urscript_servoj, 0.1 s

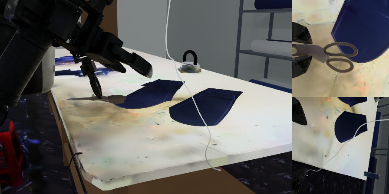R joints 21 -25 -72 -152 4 75 98, 269 -440 259, 76 32 -56, 39 -92 0, 92. L joints 84 108 64 -142 130 26 62, 301 173 53, 31 -12 -94, -33 -94 1, 24. Camera 10 -1135 397, 36 90 -26, 93 -37 0
servoj([0.3667, -0.4342, -1.2501, -2.6511, 0.0622, 1.3169, 1.7054]) # right
rq_move(0) # right
servoj([1.4612, 1.8874, 1.1159, -2.4850, 2.2767, 0.4530, 1.0739]) # left
rq_move(189) # left

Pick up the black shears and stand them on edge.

servoj([1.4311, 2.0215, 1.1442, -2.4276, 2.2638, 0.5656, 0.9995]) # left
rq_move(255) # left
